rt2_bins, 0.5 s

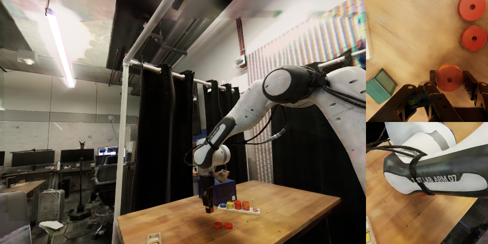R 592 85 54, 1 -3 -100, -67 74 -3, 35. Camera -84 503 379, 90 -40 14, -40 -92 -5

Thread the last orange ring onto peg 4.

0 123 81 135 127 128 129 255
